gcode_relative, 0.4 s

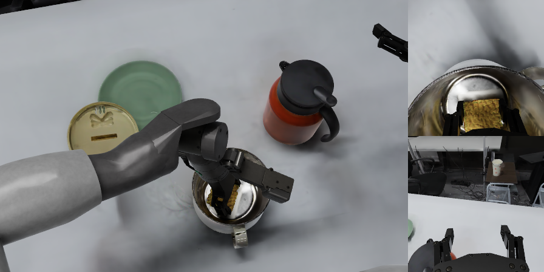R 468 -336 305, 93 25 -26, 26 -97 -3, 72. L 317 -38 33, -18 -22 -96, -85 53 4, 53. Camera 133 61 870, 36 -8 -93, -23 -97 0

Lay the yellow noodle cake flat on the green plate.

T2 G91 G1 X-0.9 Y1.7 Z93.0 A0.2 B0.2 C0.2 S46.6
